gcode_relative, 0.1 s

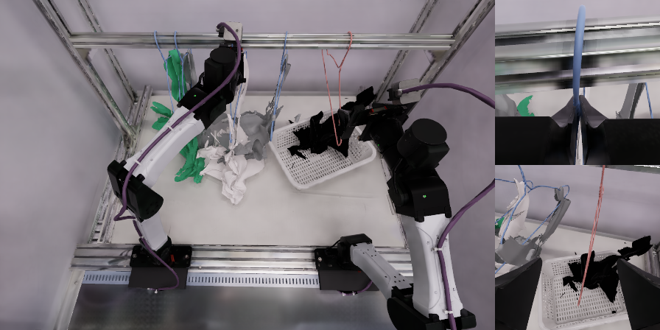R 266 -251 458, 97 24 -1, 24 -97 -1, 88. L 469 60 429, 99 -9 -10, -10 -100 -1, 4. Camera -178 4 957, 50 2 -87, 2 -100 -1

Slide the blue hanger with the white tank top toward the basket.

T1 G91 G1 X0.0 Y0.0 Z0.0 A0.0 B0.0 C0.0 S88.4
T2 G91 G1 X0.4 Y-3.9 Z0.1 A-0.2 B-0.3 C0.0 S0.0
